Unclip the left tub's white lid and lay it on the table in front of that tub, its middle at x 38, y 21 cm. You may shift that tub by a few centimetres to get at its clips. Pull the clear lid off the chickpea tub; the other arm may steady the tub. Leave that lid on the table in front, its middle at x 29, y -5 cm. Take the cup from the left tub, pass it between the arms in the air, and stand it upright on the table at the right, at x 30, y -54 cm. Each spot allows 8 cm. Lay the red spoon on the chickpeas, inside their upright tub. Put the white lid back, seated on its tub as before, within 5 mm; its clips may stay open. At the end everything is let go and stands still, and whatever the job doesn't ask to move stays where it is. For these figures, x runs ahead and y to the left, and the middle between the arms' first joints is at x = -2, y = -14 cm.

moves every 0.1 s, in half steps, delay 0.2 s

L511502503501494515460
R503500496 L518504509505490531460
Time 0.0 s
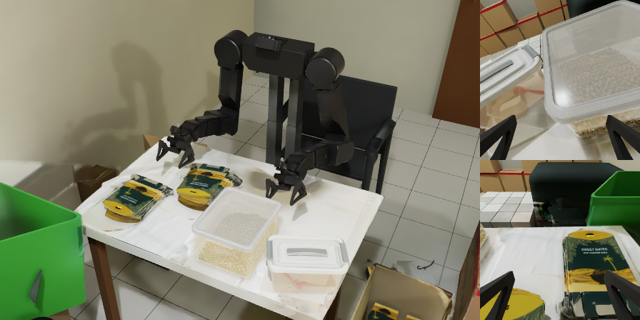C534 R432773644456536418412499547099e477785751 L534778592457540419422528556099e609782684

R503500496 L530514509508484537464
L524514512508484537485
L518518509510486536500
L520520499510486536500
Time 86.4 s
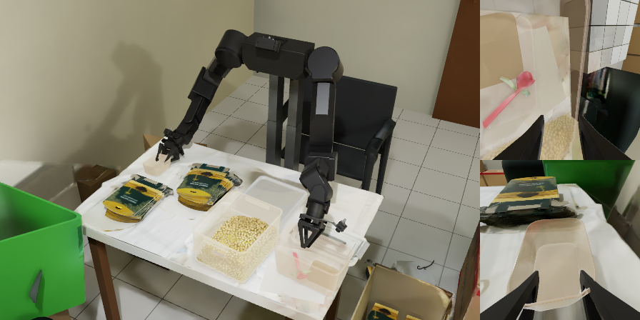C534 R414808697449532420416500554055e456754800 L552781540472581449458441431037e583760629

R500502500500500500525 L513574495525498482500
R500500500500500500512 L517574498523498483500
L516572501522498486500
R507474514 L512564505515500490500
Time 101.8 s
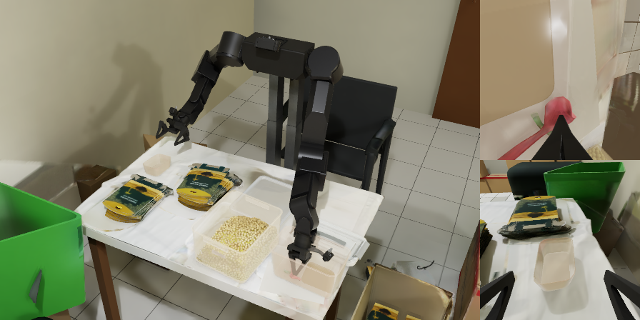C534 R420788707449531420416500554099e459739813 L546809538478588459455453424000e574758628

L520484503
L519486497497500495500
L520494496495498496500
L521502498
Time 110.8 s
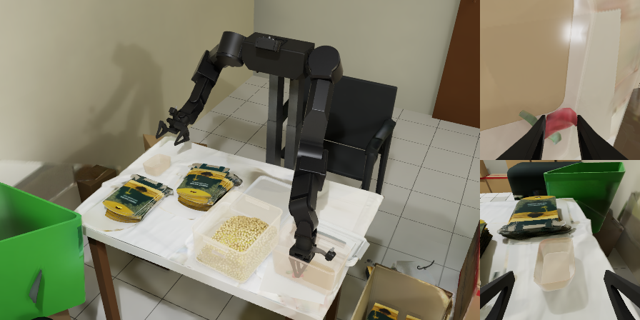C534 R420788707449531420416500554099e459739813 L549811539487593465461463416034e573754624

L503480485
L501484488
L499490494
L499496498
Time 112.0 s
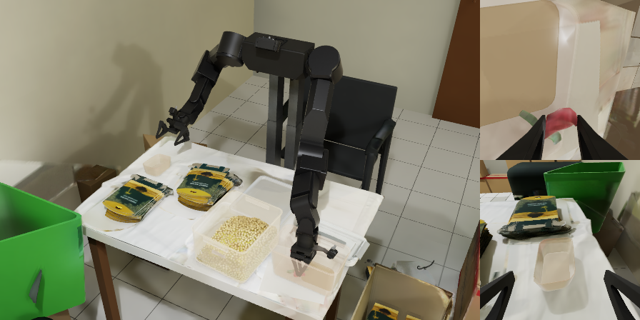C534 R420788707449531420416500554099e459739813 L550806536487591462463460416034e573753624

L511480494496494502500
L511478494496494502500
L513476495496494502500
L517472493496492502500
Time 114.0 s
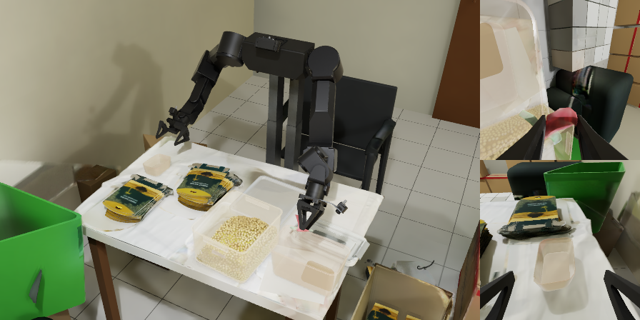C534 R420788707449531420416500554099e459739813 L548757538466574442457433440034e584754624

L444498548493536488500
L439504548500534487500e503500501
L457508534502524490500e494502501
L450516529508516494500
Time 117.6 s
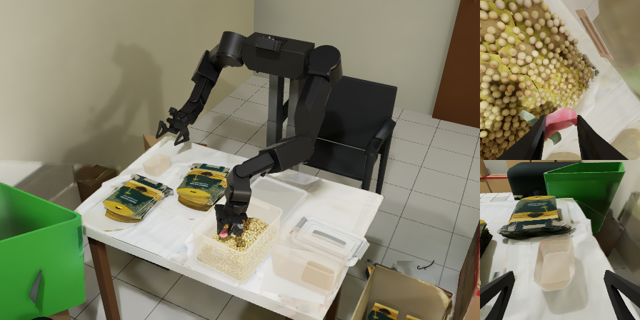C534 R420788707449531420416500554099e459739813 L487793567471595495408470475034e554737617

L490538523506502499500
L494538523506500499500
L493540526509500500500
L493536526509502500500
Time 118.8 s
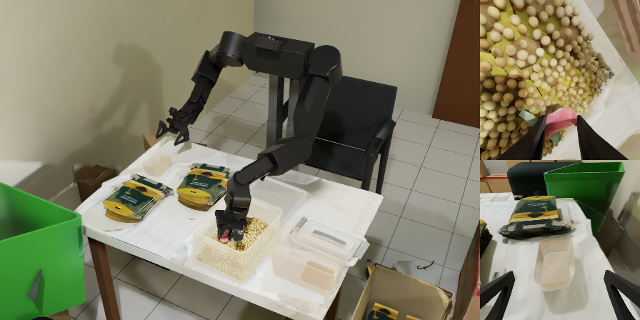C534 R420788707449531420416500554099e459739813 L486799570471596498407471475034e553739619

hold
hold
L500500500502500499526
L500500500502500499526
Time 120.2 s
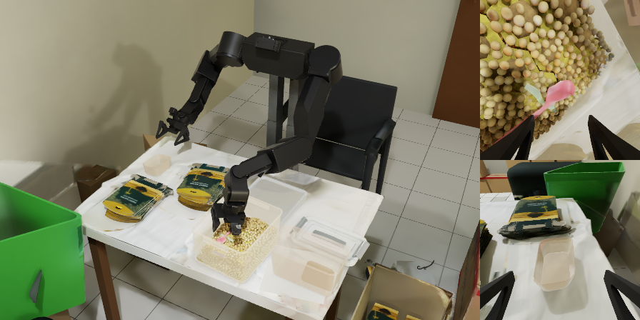C534 R420788708449531420416500554099e459739813 L486788574470595500408471473059e557738617

L541408496474522507500
L553444502479530495500
L560468502483536489500
L564480502484536486500
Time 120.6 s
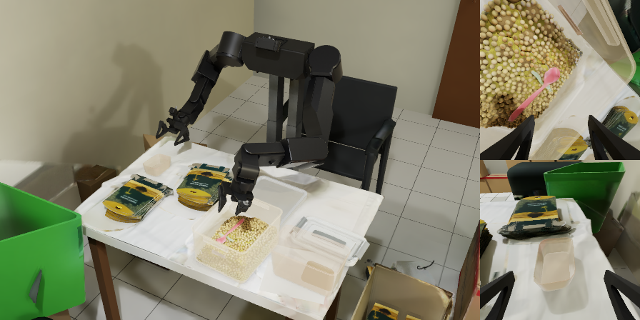C534 R420788708449531420416500554099e459739813 L493771574465593492407464489059e570735613

L565478504484536486500
L565480504484536486500e578444477
L565482504485536488500e577438480
L572478500481538485500
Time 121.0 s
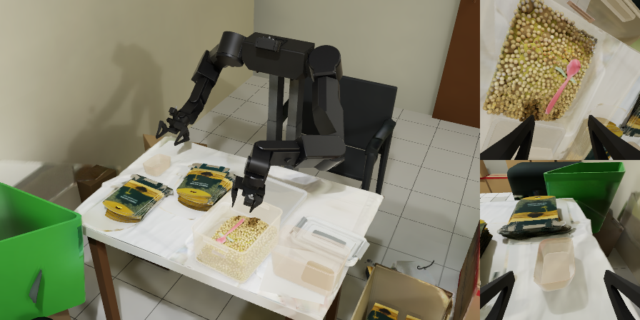C534 R420788708449531420416500554099e459739813 L504771577471596495405473516059e584730610

L570482504484536486500
L566488510488536486500
L564486509486536487500e563440496
L568484505486534487500e563432496
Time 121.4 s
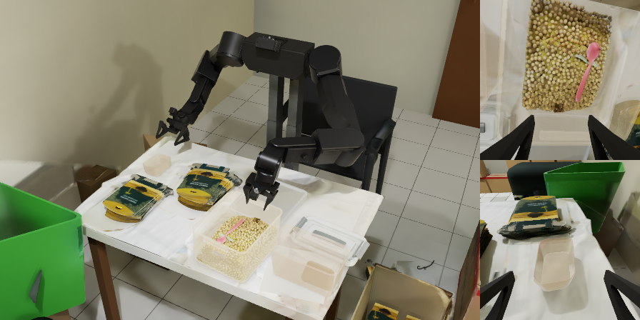C534 R420788708449531420416500554099e459739813 L517770579479598493411484543059e597721608

L573480502484536483500
L569486507485536485500
L567492512488536486500
L569490511488536486500e556446511
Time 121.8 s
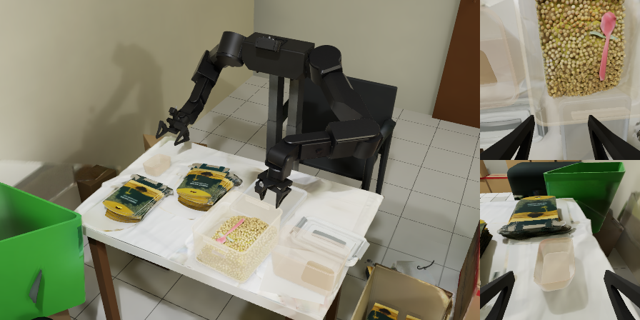C534 R420788708449531420416500554099e459739813 L529769581486599490425496565059e608712608

L569486507486534487500e554440512
L570482508488534486500
L569488511488536486500
L570492513488536486500
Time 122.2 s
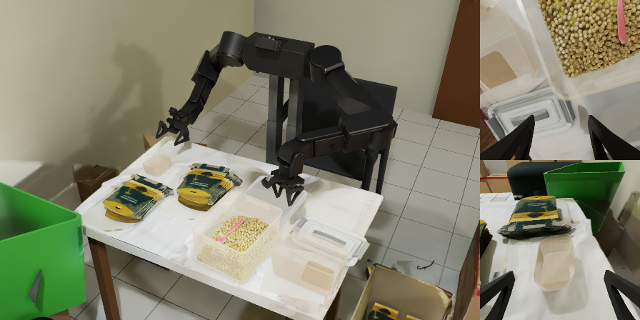C534 R420788708449531420416500554099e459739813 L541768583492599486445507583059e618704611

L568492509488534486500
L566494506488532486500e543460522
L563498503489534488500e539462522
L563504499493536488500
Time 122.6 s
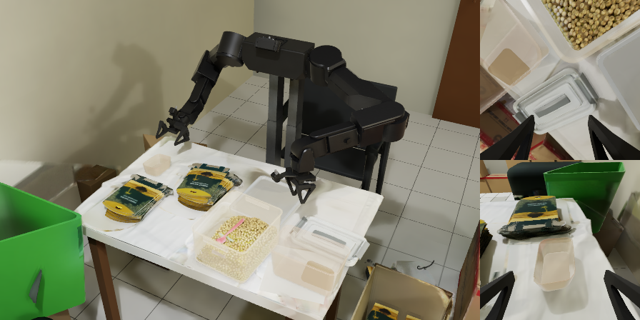C534 R420788708449531420416500554099e459739813 L553769586498598481469518593059e627700615

L561510495501534488500
L559516487501532488500
L559518476499530489500
L561522475501530488500
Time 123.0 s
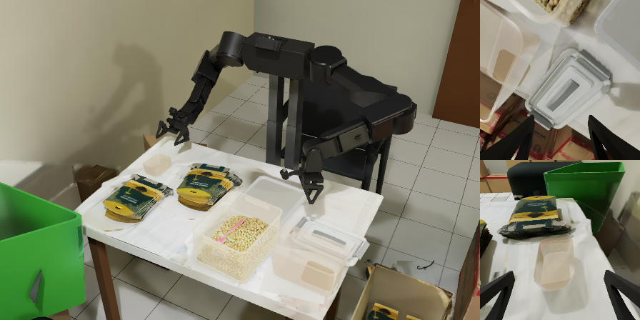C534 R420788708449531420416500554099e459739813 L562772588500598481500519598059e632696618

L561524475501530486500
L554526474500530487500
L550528474501530488500
L544544481505526488500
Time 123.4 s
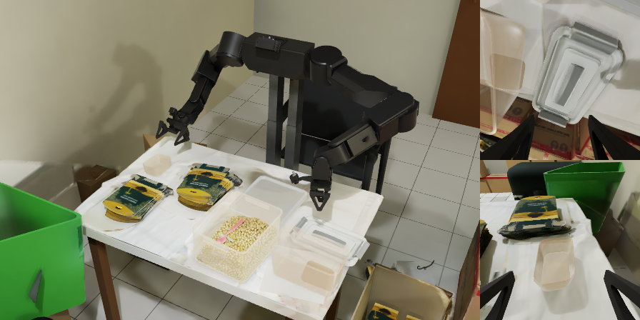C534 R420788708449531420416500554099e459739813 L572778585503598482528517594059e633695619

L536556483505522488500
L525556491506518490500
L508556503508514494500
L503546501504510495500
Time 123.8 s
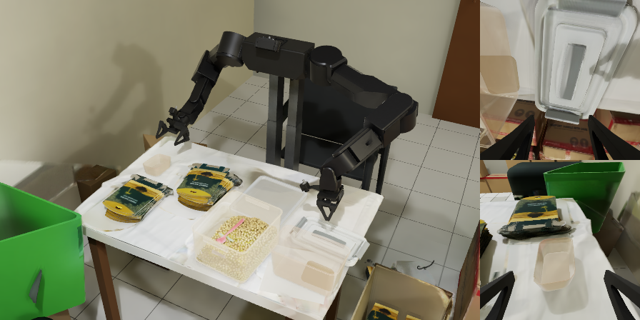C534 R420788708449531420416500554099e459739813 L579787582506599484545511588059e631696618

L504540500503508494500
L504536503504508495500
L501528502504506495500
L503524501503504496500
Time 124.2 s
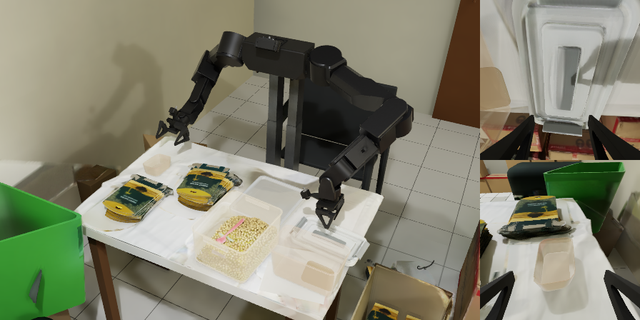C534 R420788708449531420416500554099e459739813 L579794582507599487551508586059e628700615

L502522499503504496500e492518497
L504520503503504496500
L497518499
L495514496500504500500
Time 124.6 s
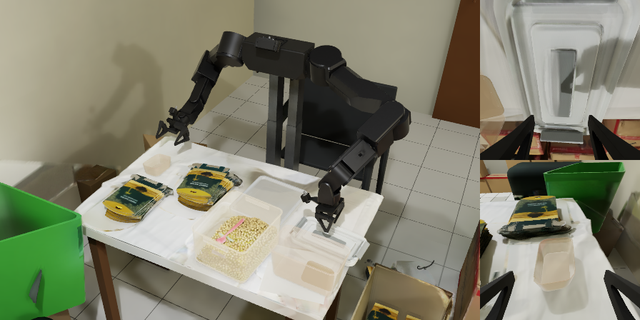C534 R420788708449531420416500554099e459739813 L580799583509599489554504584059e626702614

L496510497
L497506499
hold
hold
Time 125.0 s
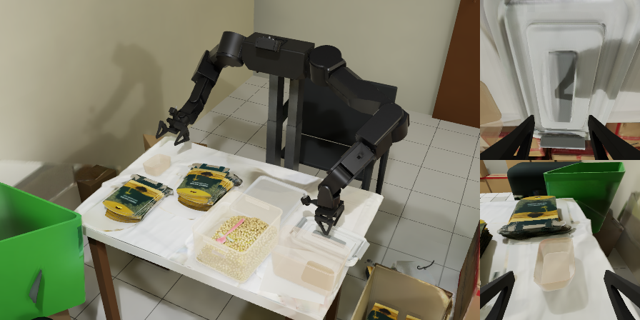C534 R420788708449531420416500554099e459739813 L580800582509599489555504584059e625704614

hold
L498518501
L498530501
L498534505
L501522502
L502516499
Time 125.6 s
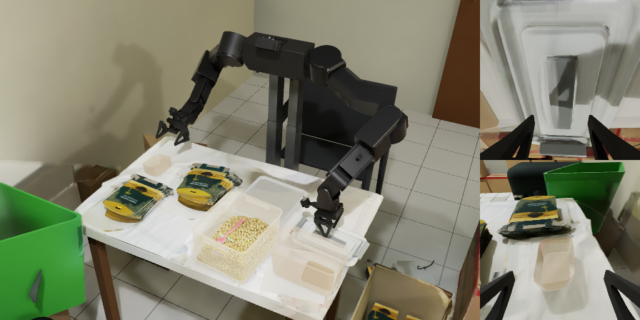C534 R420788708449531420416500554099e459739813 L579805583509599489555504583059e624705614

L504516498
L504518503
L504512503
L504512500
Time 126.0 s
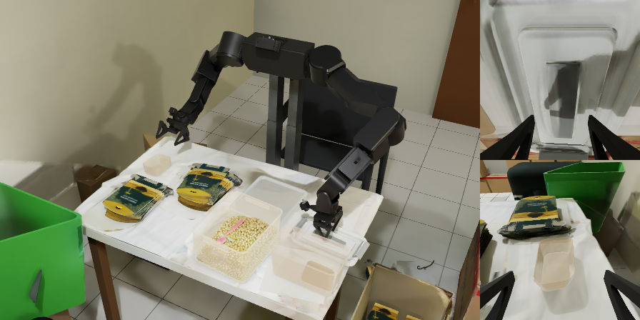C534 R420788708449531420416500554099e459739813 L579807582509599489555505583059e622707613

L506516499
L505520502
L505514504
L504506503
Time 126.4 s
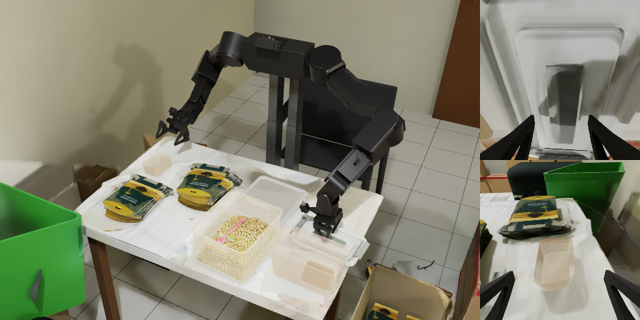C534 R420788708449531420416500554099e459739813 L579810582508599489555505583059e622708613

L504506503
L504506503
L504506503
L504506503
L504506503
L504506503
L504506503
L504506503
L504506503
L504506503
L504506503
L504506503
L504504503501500497492
L504502503501500497492
L503502501499500498484
L502502499499500498484
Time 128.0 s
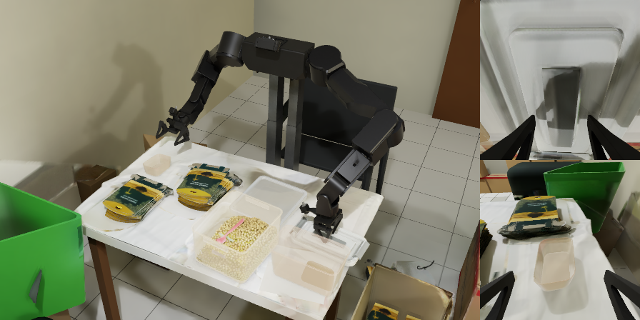C534 R420788708449531420416500554099e459739813 L580810582509599489555504583052e621709613

L501502502500500500484
L499502503500500500484
L502502504502500499484
L503502505502500499484
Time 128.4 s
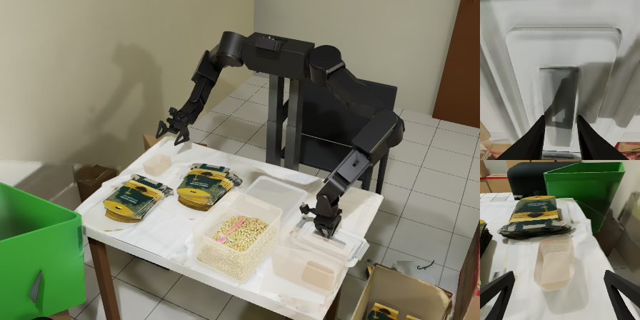C534 R420788708449531420416500554099e459739813 L579810582509599488555505584030e621709613

L502502504502502499492
L502502504502502499492
L502502504502500499492
hold
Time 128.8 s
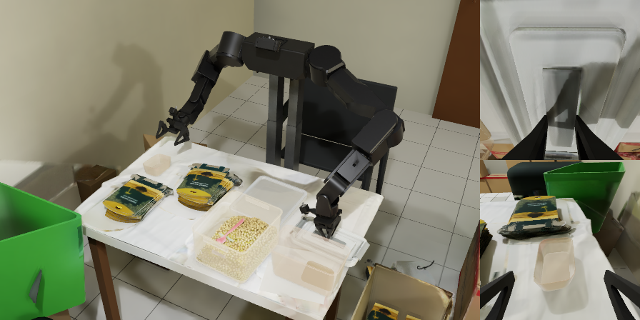C534 R420788708449531420416500554099e459739813 L579810582509599488555505583029e622708613

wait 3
L501470502496500502490
L501440502493500504490
L496406497489502508490
L498380479482498514490
L490364476478498518490
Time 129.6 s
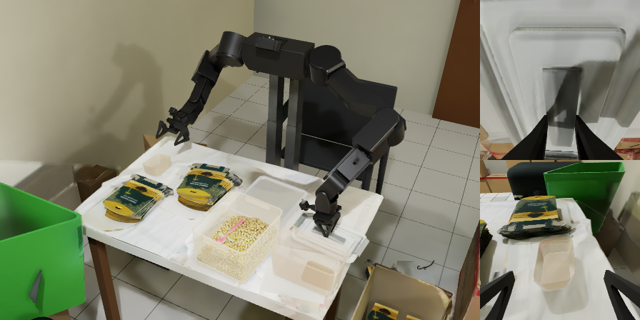C534 R420788708449531420416500554099e459739813 L581805585511599488556504583029e625705615

L485358481475500518490
L484354483474500518490
L484354483474500520490
L475380457483500516490e527476522
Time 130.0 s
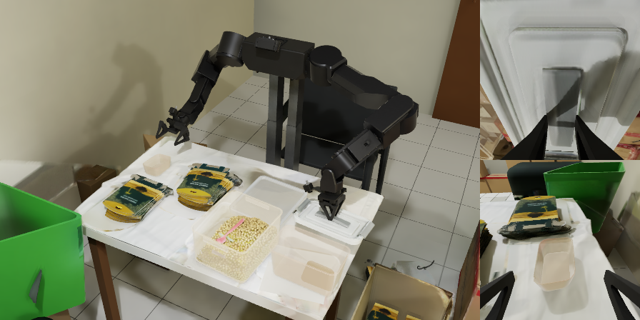C534 R420788708449531420416500554099e459739813 L580782584504597477555517582029e635696620

L466408427489498510490e489490492
L457444405494492505490
L453462407497494504490
L461466417497494504490
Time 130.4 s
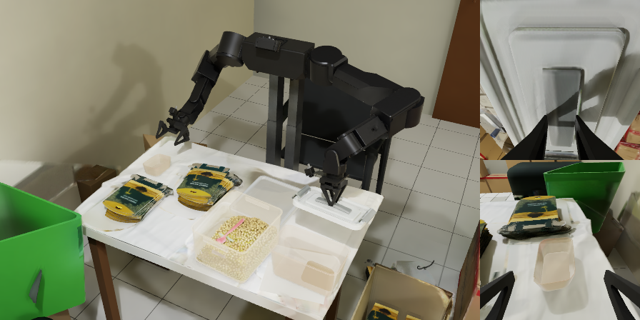C534 R420788708449531420416500554099e459739813 L577768576501597474555521581029e636692621

L470468417496492502490
L471468411498492501490
L469468419496492502490
L466466418496492502490
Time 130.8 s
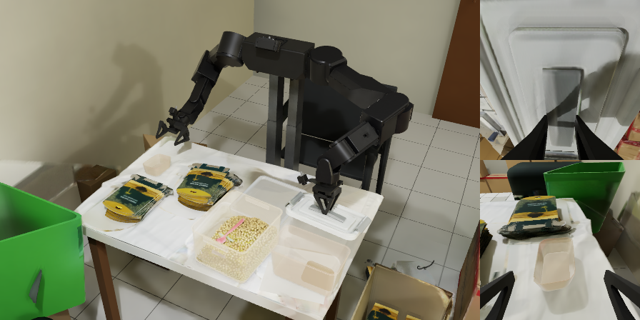C534 R420788708449531420416500554099e459739813 L571768564503598479554516582029e624693614

L470468417499494503490
L471468418499490503490
L464478426501490502490
L466490427504494498490
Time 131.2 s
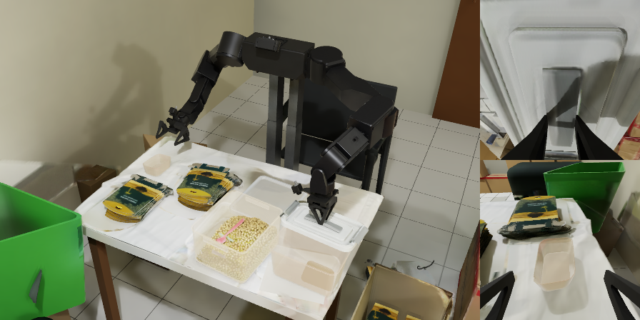C534 R420788708449531420416500554099e459739813 L565767552506598482553512584029e609692607

L473490449503492501490
L479496464502492499490
L487506471504496500490e422484494
L498506467502494495490e417484496
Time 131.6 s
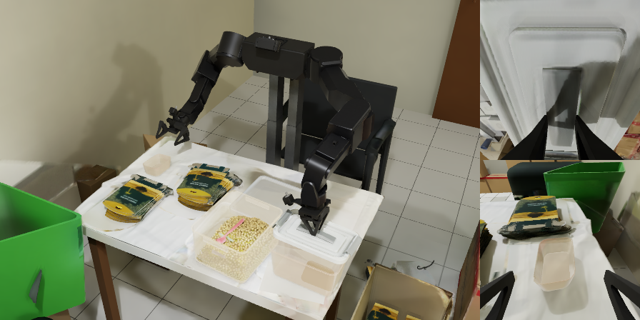C534 R420788708449531420416500554099e459739813 L559770545507599488554506584029e591692603

L489500474
L485494481495496503490
L493498488497496506490
L499496489497496506490
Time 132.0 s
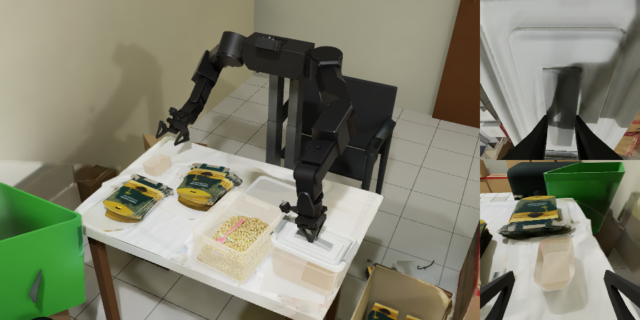C534 R420788708449531420416500554099e459739813 L558775543512599491553501585029e580692603

L493502495
L491504496
L491506496
L488508495e489498501
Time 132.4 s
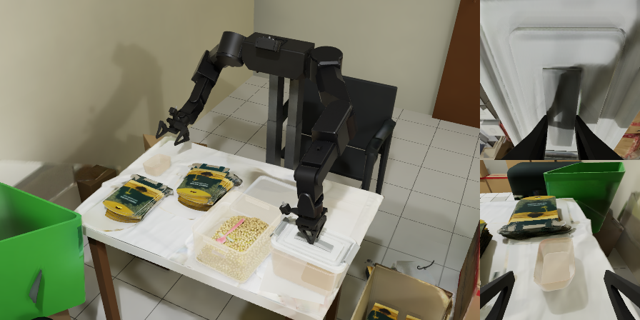C534 R420788708449531420416500554099e459739813 L559776542512599491552502586029e579693603

L486504496e488494499
L496494493
L496488493
L496488493
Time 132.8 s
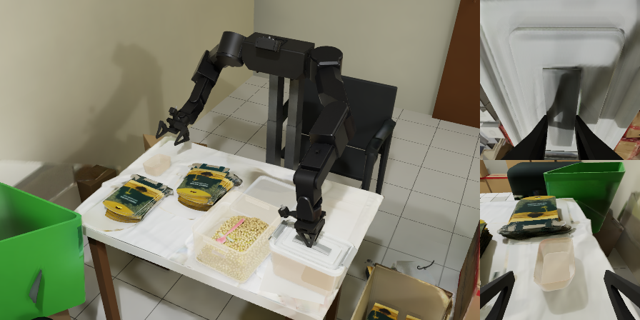C534 R420788708449531420416500554099e459739813 L558779543511599491551503586029e578694603

L496488493
L496488493
L496488493
L496490493
L497490495
L500490496
L496494497
L496498500
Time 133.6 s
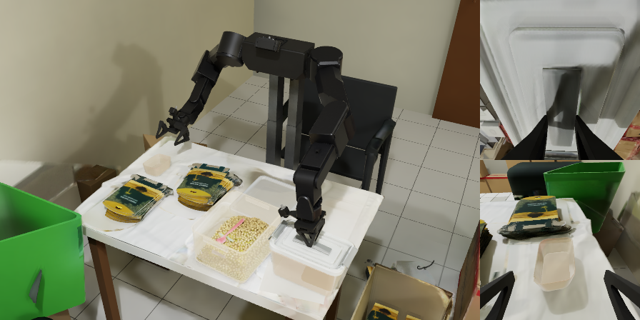C534 R420788708449531420416500554099e459739813 L557778542511599490551503586029e578694603

hold
hold
hold
hold
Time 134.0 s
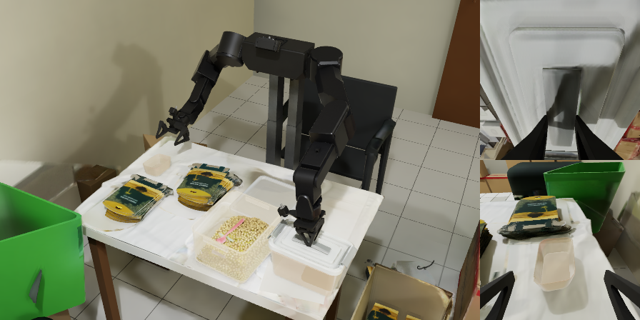C534 R420788708449531420416500554099e459739813 L557778542510599490551504586029e578693603

hold
L501504502
L498506505
L498512505
L503518505
L508520503
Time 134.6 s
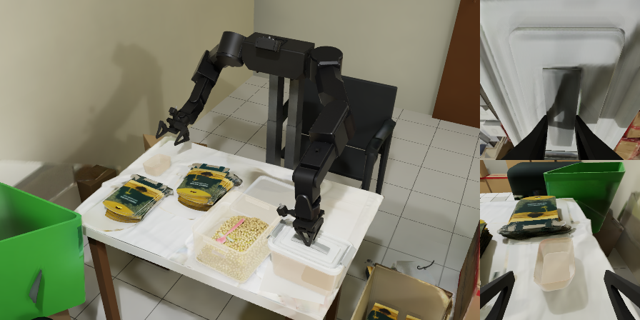C534 R420788708449531420416500554099e459739813 L555778542509599489552504585029e578693603

L511524503
L511526503
L510526502
L508524503
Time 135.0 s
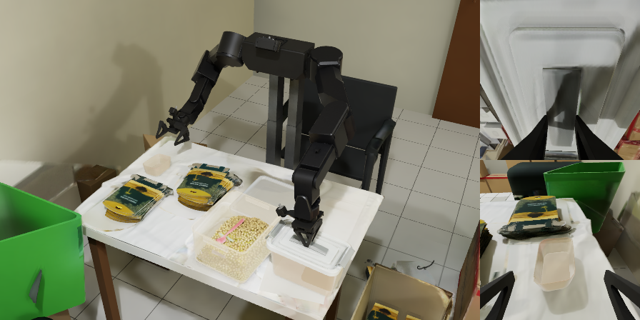C534 R420788708449531420416500554099e459739813 L555779542508599489552505585029e578694603

L509522504
L507518505
L507518505
L505518506
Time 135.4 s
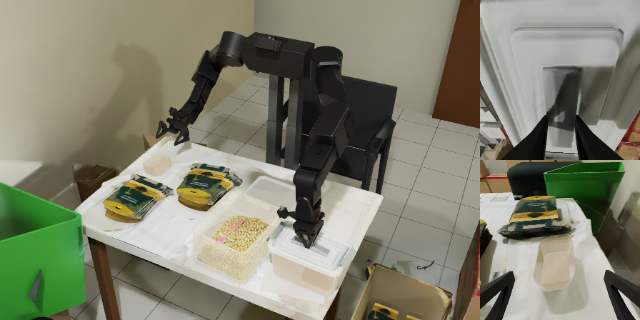C534 R420788708449531420416500554099e459739813 L556780542508599489551505586029e578695603

L505518506
L505518506
L505514504
L504502503
L503502501
hold
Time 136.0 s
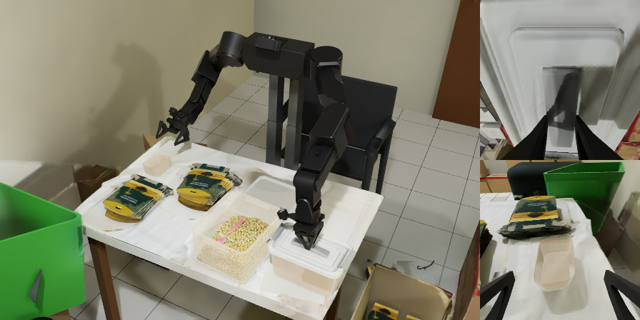C534 R420788708449531420416500554099e459739813 L556782542508599489551505586029e578696603

hold
L503502501
L503502501
L504502503
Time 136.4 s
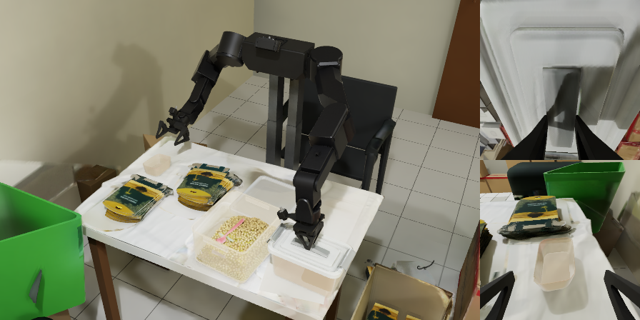C534 R420788708449531420416500554099e459739813 L556782542509599489551505586029e577696603

L504502503
L501502502e494496501
L503502501
L505504502
L502502504
L502502504
L503500501501502497531
